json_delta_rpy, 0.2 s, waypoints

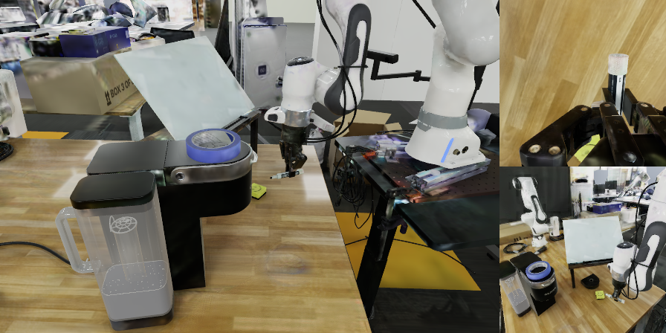R 423 -65 70, 0 -1 -100, -22 98 -1, 17. Camera 703 781 590, -15 -86 -49, -99 17 1

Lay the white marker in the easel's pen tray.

{"arm": {"position": {"x": 28.6, "y": -20.5, "z": 79.4}, "rotation": {"roll": -2.4, "pitch": 0.1, "yaw": 12.1}, "grip": 0.00}}
